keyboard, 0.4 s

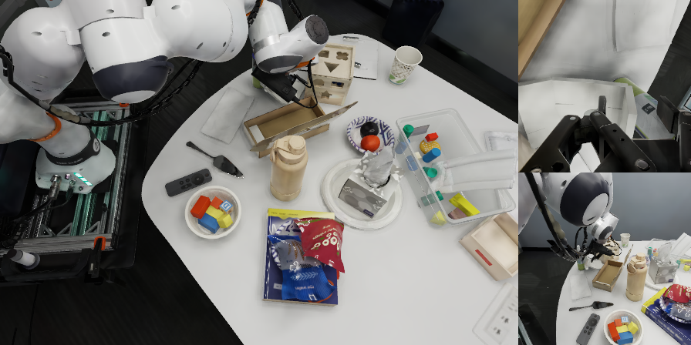R 23 822 785, -33 86 38, -80 -47 37, 59. Camera 918, 0 88 47, 100 0 0

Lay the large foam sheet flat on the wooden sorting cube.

> f2 x25
